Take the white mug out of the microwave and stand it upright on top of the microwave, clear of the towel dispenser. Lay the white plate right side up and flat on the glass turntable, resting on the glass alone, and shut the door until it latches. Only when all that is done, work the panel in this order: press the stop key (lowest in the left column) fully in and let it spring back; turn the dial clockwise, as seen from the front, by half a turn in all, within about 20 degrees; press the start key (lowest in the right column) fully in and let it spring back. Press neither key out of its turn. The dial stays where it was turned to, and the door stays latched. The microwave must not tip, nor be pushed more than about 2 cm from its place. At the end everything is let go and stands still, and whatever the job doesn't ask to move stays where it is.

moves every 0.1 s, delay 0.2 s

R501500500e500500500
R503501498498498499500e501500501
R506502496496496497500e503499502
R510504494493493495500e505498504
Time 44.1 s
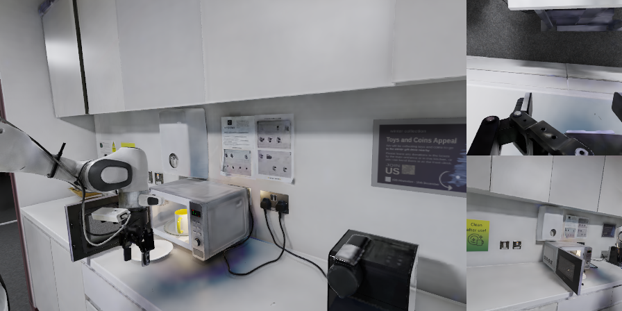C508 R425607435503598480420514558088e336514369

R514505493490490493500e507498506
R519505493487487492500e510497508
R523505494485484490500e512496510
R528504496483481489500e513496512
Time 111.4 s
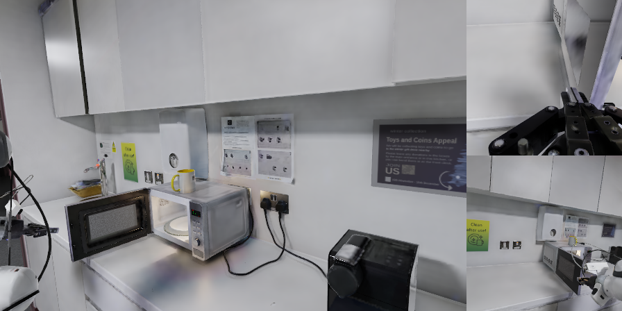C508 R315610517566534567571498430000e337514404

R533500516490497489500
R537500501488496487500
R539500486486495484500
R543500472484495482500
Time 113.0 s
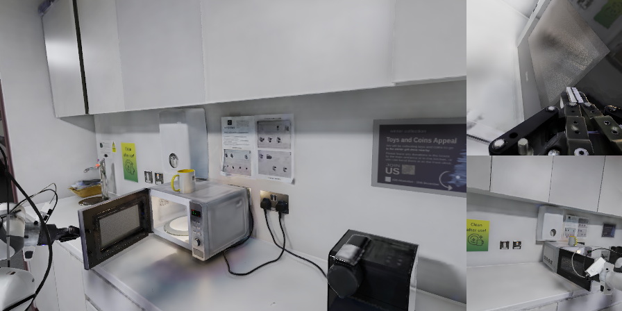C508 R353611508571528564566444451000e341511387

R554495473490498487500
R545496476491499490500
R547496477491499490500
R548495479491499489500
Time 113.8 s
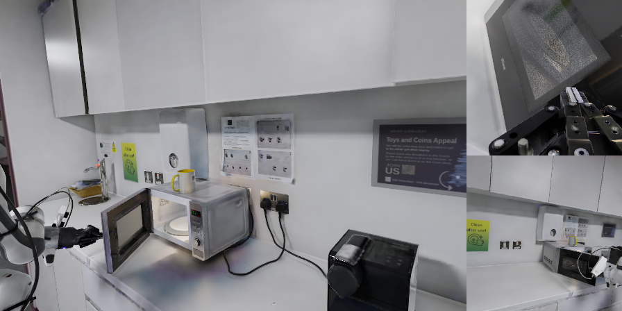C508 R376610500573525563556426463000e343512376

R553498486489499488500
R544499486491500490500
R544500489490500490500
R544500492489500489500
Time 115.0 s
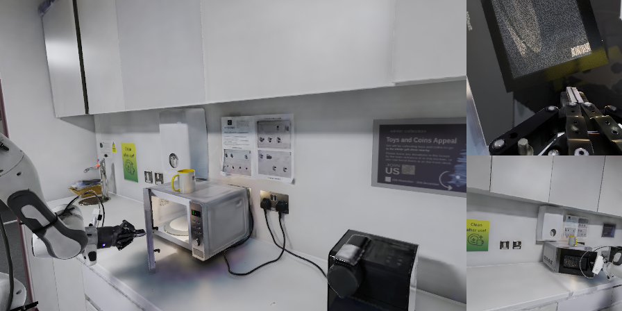C508 R411608500576518562534407485000e346511382

R546505516487500489500
R538506512489500492500
R539506516489501492500
R540506519488500491500
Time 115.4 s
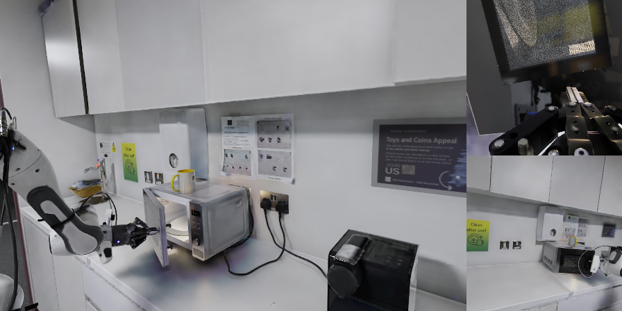C508 R422608504578517561526404493000e350511389

R541505521488500490500
R542505522489500491500
R540506522490500493500
R536505522492500495500
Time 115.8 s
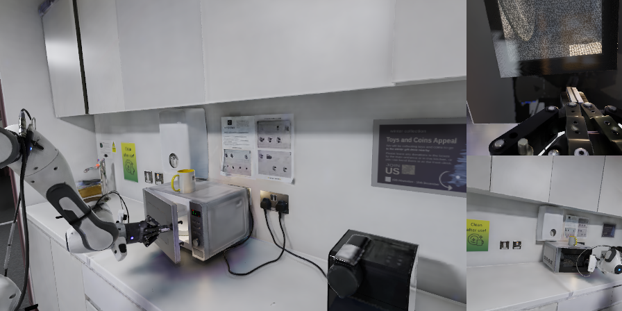C508 R432608509579515560518402502000e354512397

R533505521494501497500
R527504518496501498500
R521504516497501499500
R518504513497500499500
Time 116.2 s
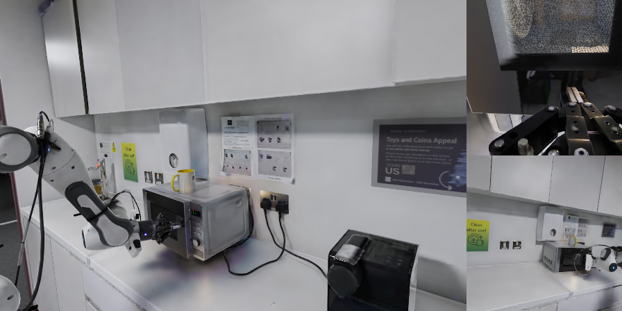C508 R442609516579515559513401507000e359513405

R518503514497500499500
R518503514497500499500
R518503514497500499500
R516503513497500499500
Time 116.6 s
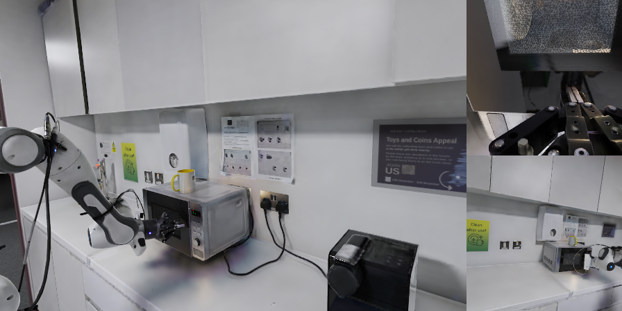C508 R444609518579515559513401507000e361514408

R517503513497500499500
R518503515497500499500
R519503516497500499500
R521503518497500499500
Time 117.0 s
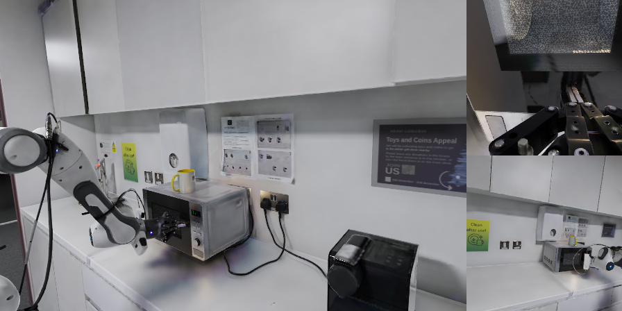C508 R445609519579515559513401507000e362515408

R522503519497500499500
R523503521497500499500
R525503523497500499500
R525503523497500499500
R525503523497500499500
R525503523
R525503523
R525503523
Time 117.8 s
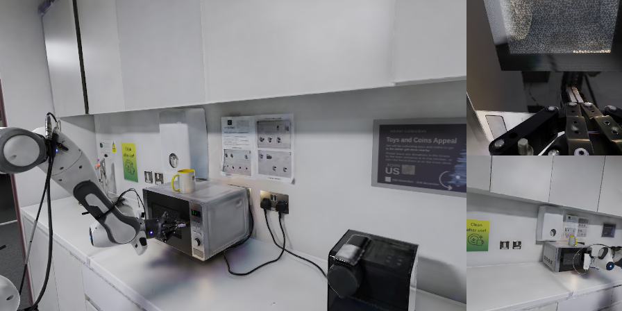C508 R445609519579515559514401507000e361514408

R525503523
R525503523
R525503523
R500500500500500500500
hold
R500500499
R499499498
R498499498
R498499497
R498499497
R492500486501500498500
R486502475501500497500
R494505467502500495500
R504506461503501494500
R515505460504501493500
R523506460504501493500
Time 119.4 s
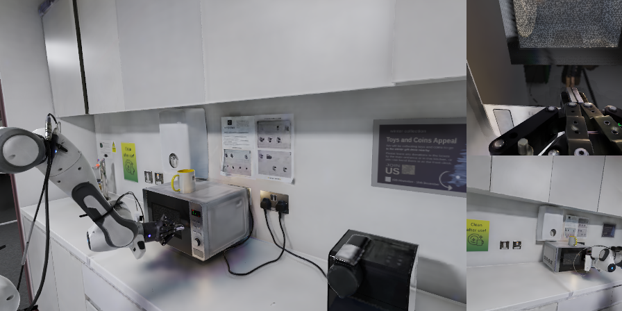C508 R444611516579514560512401508000e361514408

R525505465504501494500
R524507470503502495500
R518505480502501496500
R512503488502501497500
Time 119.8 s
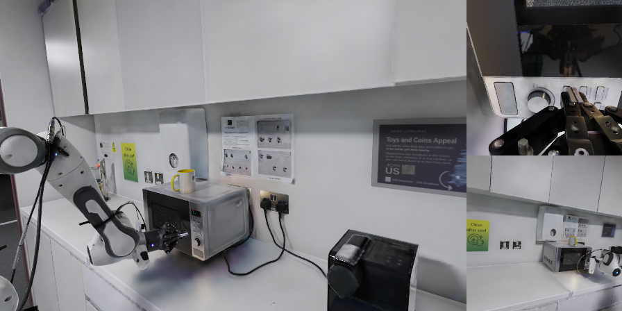C508 R450614507580508560507400505000e363514407

R507501494502501498500
R506499498
R507498500
R508498502
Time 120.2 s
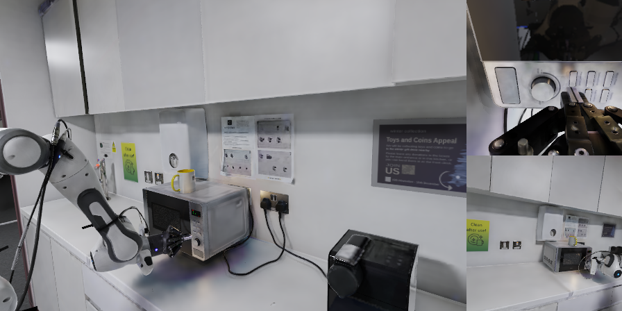C508 R454615504580507559505400504000e365515409

R508498502
R508499502
R508500501
R508500501
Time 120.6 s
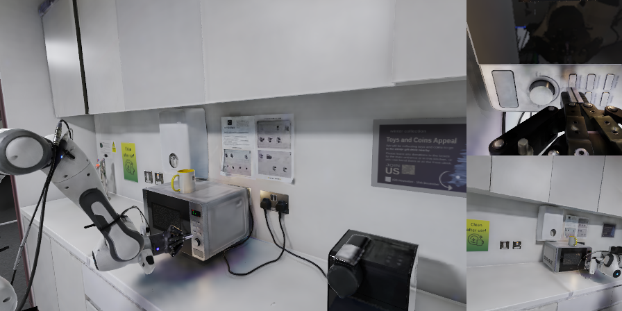C508 R455615505580506559505400503000e365516410

R508500500
R508499500
R507499499
R507499499
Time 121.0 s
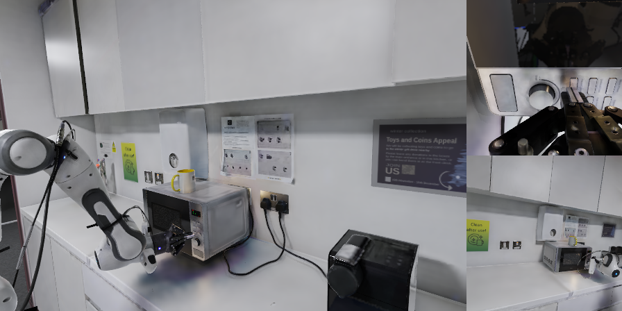C508 R456615507580506559504400503000e366516411

R506500499
R506500499
R506500499
R506500499
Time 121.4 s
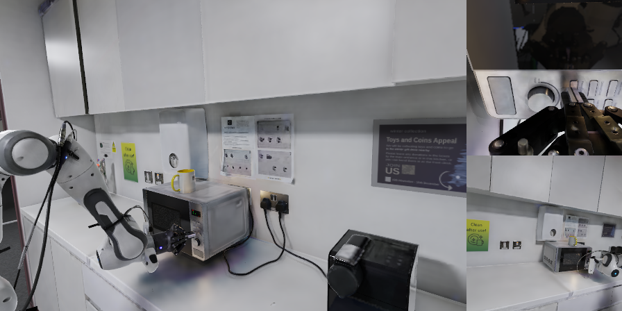C508 R457615508580505559504400503000e367516412

R506500499
R507500499
R507500500
R508500501
R508500501
R508500501
R508500501
R508500501
R508500501
R508500501
R508500501
R508500501
R509500502
R510500504
R511500505
R513500506
R513500506
R513500506
R513500506
R513500506
R513500506
R513500506
R513500506
R513500506
R505498497
R497496489
R489494480
R482493472
R482499471503500503500
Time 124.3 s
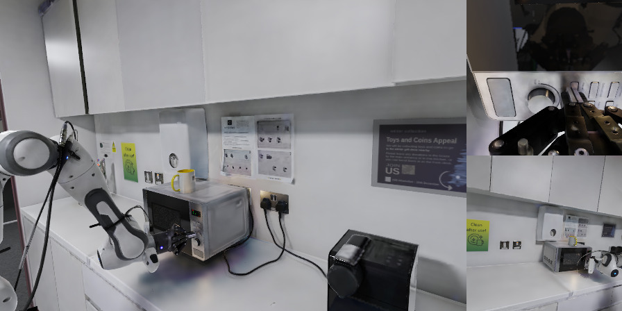C508 R457615508580505559504400503000e367517412

R485504474506500505500
R491510481509499508540
R496515485511499509540
R501515489510499508540
